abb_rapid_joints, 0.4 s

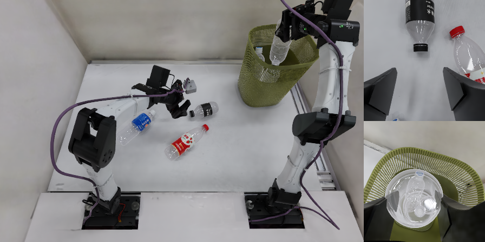R joints -10 121 150 -54 -25 -22, 546 -334 375, 87 28 -41, 37 -92 16, 54. L joints -26 106 78 -20 34 33, 385 32 116, 25 -74 -63, -95 -31 -1, 69. Camera -110 41 852, 50 0 -87, -1 -100 0
T_ROB_R: MoveAbsJ [-9.6,121.2,149.6,-54.1,-25.1,-21.6], vmax, fine, tool0;
T_ROB_R: g_MoveTo 53.8;
T_ROB_L: MoveAbsJ [-25.9,106.2,77.9,-20.1,33.6,33.4], vmax, fine, tool0;
T_ROB_L: g_MoveTo 68.6;

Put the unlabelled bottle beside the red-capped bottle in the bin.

T_ROB_R: MoveAbsJ [-9.6,127.8,149.7,-58.0,-28.1,-24.9], vmax, fine, tool0;
T_ROB_R: g_MoveTo 12.9;
T_ROB_L: g_MoveTo 67.7;
